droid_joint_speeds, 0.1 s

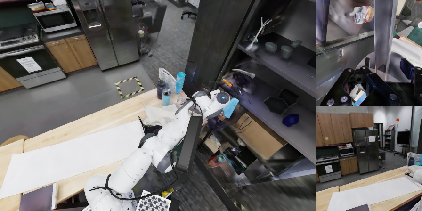R joints -86 64 -9 -36 20 127 -114, 37 -914 245, 15 -47 -87, -25 84 -49, 60. Camera -149 -203 1116, 45 -35 -82, -62 -78 0

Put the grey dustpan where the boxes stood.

[-0.02, 0.10, -0.02, 0.20, 0.01, -0.13, 0.02, 0.75]
